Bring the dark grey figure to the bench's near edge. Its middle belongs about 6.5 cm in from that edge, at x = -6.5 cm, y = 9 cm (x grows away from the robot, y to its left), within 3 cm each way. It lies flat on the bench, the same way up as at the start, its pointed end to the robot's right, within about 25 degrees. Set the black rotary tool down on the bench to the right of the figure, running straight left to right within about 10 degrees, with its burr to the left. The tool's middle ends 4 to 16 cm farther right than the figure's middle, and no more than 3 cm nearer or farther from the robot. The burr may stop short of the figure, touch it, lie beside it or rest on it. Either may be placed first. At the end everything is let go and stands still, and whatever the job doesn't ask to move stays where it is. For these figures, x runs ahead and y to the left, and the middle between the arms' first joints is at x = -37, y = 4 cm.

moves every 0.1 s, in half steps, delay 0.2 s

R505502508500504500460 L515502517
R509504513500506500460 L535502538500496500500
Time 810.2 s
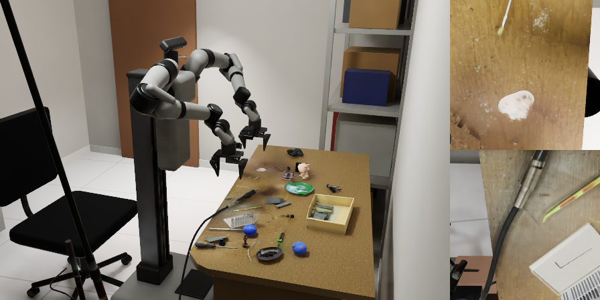C520 R502672643502600501595498468089e433586608 L531674728501600501406501533089e500586797

R514510523500508500467 L560504566503490499500
R517512525500510500487 L573506586503488499500
R521514534502512501500e552520507 L580508598502488501500e478470512
R524516537502514501500e557524510 L585506605502488501500e483476508
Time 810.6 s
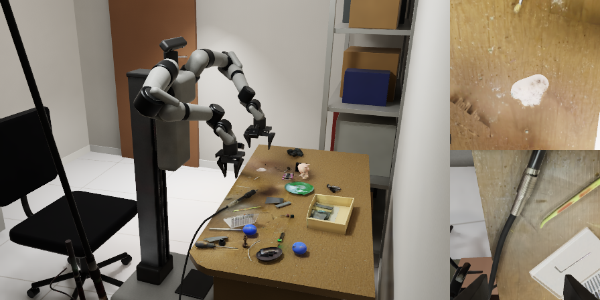C520 R504673645502600500593498463042e437589608 L539674734502600500405502531089e498584798

R529516537500514500500 L594500606503488499500
R529518540500514500500 L593500601500488500500
R519530538501516503500 L586508604501488503500
R515534536502514501500 L581512605502488504500
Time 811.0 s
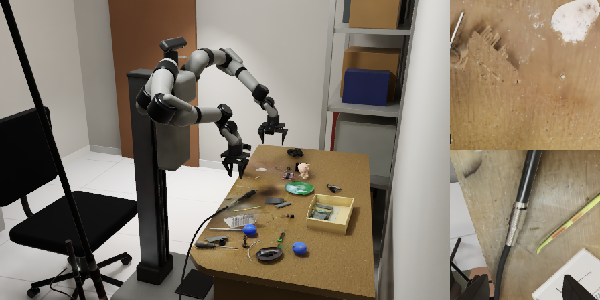C520 R509676651502600499589498454042e447596610 L557675752502600500403502525089e495581800

R514534530502514501500 L582508599502488501500
R510534525502512501500e527540517 L581508589499490502500
R506532520502512501500e521532516 L571516582501492503500
R506528513502510501500 L563524577501492503500
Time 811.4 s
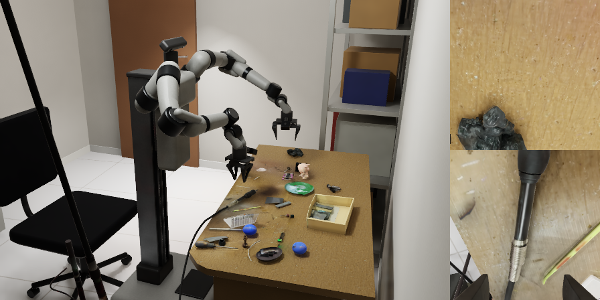C520 R513683657501600499583499444042e454607613 L574677772501600500401501517089e498585799

R505526508501510503500 L544540554
R499528506501510503500 L534550543501496503500
R500524504500508500500 L516554524501496503500
R498522503500506500500 L504550512
